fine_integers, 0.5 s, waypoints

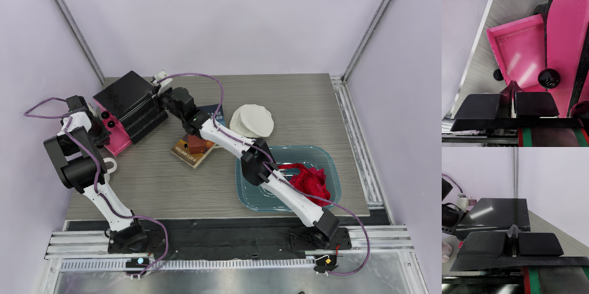R 499 283 200, 64 76 5, 77 -64 -1, 0. L 382 479 55, 38 13 -91, 55 -83 11, 0. Camera -182 17 951, 51 0 -86, -1 -100 -1
49934,28251,19990,-16504,-7611,-17367,0,38227,47866,5545,-29221,-9080,-6489,0

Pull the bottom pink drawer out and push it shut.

49841,28146,17009,-17302,-7951,-16796,0,37745,47788,5227,-29383,-9147,-6160,0
